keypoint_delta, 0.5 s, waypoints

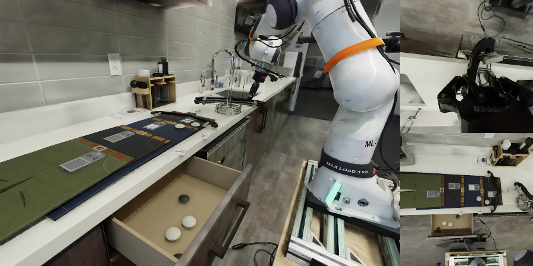R 318 237 1178, -24 97 8, -41 -2 -91, 46. Camera 523, 1 37 93, 100 -3 0

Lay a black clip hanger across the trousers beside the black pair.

R502506503502498502504501511
